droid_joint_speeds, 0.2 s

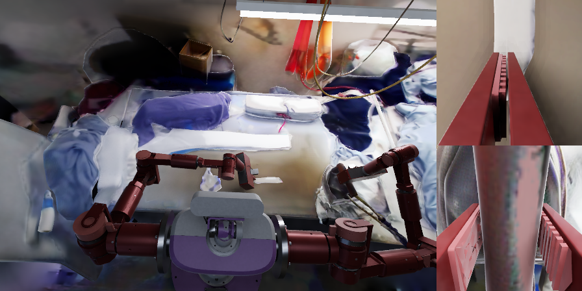R joints 130 -13 -97 -109 86 119 10, 325 -576 156, 11 -2 -99, 22 -98 5, 32. L joints 23 96 -1 -88 -62 64 -12, 370 -163 21, 5 -48 -88, -99 -12 1, 0. Camera -99 28 1179, 49 0 -87, 4 -100 3

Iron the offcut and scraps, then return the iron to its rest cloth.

[0.01, 0.02, -0.04, 0.02, -0.01, -0.03, -0.01, 1.00, 0.00, 0.00, 0.00, 0.00, 0.00, 0.00, 0.00, 1.00]
